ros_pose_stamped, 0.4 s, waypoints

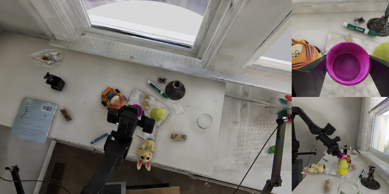R 358 -147 99, 72 -24 -65, -33 -95 -1, 52. Camera 118 -185 1072, 29 -1 -96, -6 -100 -1
pose: {position: {x: 0.3585, y: -0.1474, z: 0.0987}, orientation: {x: 0.895, y: -0.152, z: 0.414, w: 0.065}}
gripper: {position: 0.0518}

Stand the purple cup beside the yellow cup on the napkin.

pose: {position: {x: 0.3408, y: -0.1620, z: 0.0393}, orientation: {x: 0.894, y: -0.164, z: 0.410, w: 0.071}}
gripper: {position: 0.0380}
